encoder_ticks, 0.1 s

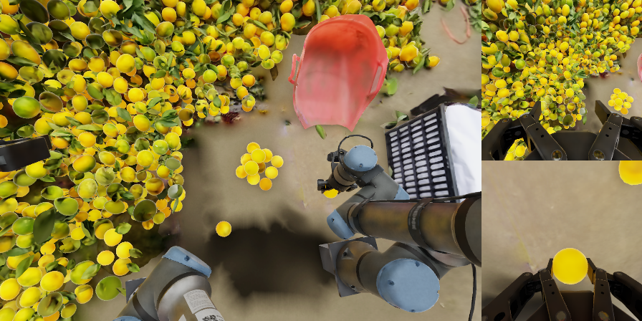R joints -64 -113 -154 -18 90 38, 249 -344 67, -23 -11 -97, -20 -97 16, 55. L joints -46 -55 -110 -84 70 41, 380 378 606, 49 -2 -87, -2 -100 0, 88. Camera 239 94 958, 20 -11 -97, -16 -98 8
1321,760,296,1847,3071,2482,55,1528,1426,799,1087,2840,2515,88

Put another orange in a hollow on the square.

1343,858,324,1754,3072,2466,15,1528,1426,799,1087,2840,2515,88
